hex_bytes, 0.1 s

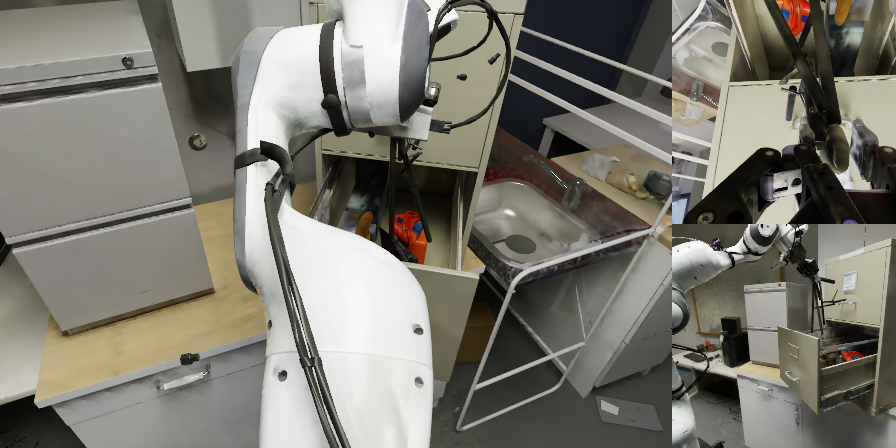R 91 287 633, 23 74 63, -94 0 34, 33. Camera 929, 0 63 78, 100 1 0

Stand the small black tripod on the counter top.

8309627BC7B57D07F7FFE
